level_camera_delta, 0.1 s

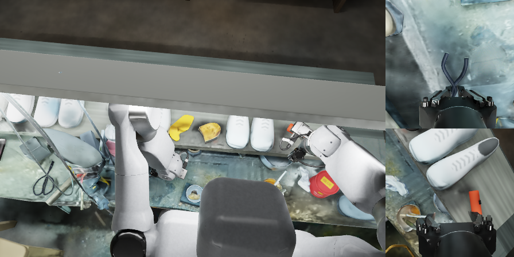R 398 1027 366, 4 96 28, 59 -25 77, 76. L -159 1304 371, -31 92 25, -35 13 -93, 12. Camera 1360, 2 92 39, 100 -2 0

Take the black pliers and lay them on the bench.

R500500500 L540472479497497493488
